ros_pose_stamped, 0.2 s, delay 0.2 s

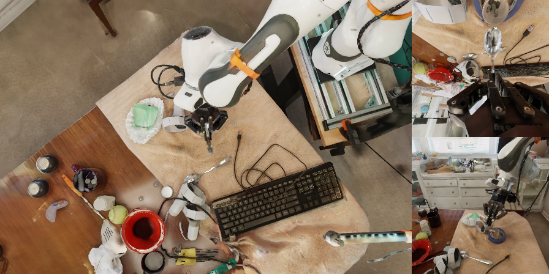R 518 185 179, 9 62 -78, -99 12 -2, 10. Camera 555 292 1152, -3 -11 -99, -97 26 0
pose: {position: {x: 0.5179, y: 0.1846, z: 0.1787}, orientation: {x: -0.627, y: 0.704, z: 0.213, w: 0.255}}
gripper: {position: 0.0102}

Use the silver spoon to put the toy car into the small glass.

pose: {position: {x: 0.5398, y: 0.2096, z: 0.1709}, orientation: {x: -0.535, y: 0.817, z: 0.136, w: 0.167}}
gripper: {position: 0.0000}
